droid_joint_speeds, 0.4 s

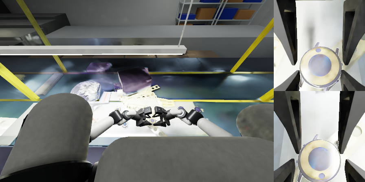R joints 12 50 -21 -122 -8 11 -59, 374 -55 78, 0 74 -67, 100 0 0, 56. L joints -1 44 -41 -110 -3 8 -46, 373 -24 77, 0 -81 -58, -100 0 -1, 46. Torso joints 706. Base. Camera 63 59 685, 70 1 -72, 0 -100 -1

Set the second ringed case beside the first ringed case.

[0.03, 0.12, 0.15, 0.02, 0.13, -0.11, 0.00, 0.30, 0.03, 0.16, 0.09, -0.03, 0.11, -0.05, 0.06, 0.55, 0.000, 0.000, 0.000, 0.000]
